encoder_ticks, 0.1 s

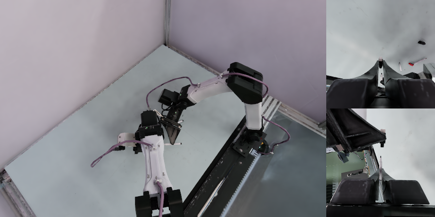R joints 24 115 67 -22 -65 8, 263 -26 81, -23 89 -40, 32 -32 -89, 8. L joints -40 111 84 -51 -16 -84, 320 50 79, 33 8 -94, 68 -71 18, 12. Camera 110 202 834, 33 -38 -86, -76 -65 0
2315,3361,2805,1792,1308,2140,8,1588,3316,3005,1467,1862,1097,12

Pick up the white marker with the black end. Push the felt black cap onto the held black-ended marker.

2325,3364,2793,1816,1295,2153,0,1584,3298,2995,1462,1843,1091,0
